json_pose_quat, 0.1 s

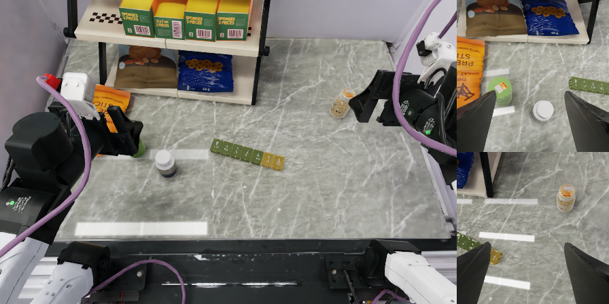R 317 -284 262, 88 17 -45, 9 -98 -18, 87. L 273 242 249, 92 -23 -30, -19 -97 16, 81. Camera -52 32 755, 45 -2 -89, -1 -100 2
{"right": {"position": [0.317, -0.284, 0.262], "rotation": [0.103, -0.852, 0.009, -0.513], "gripper": 0.087}, "left": {"position": [0.273, 0.242, 0.249], "rotation": [0.122, 0.807, -0.031, 0.577], "gripper": 0.081}}

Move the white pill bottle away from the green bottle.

{"left": {"position": [0.270, 0.232, 0.233], "rotation": [0.095, 0.860, -0.074, 0.496], "gripper": 0.066}}
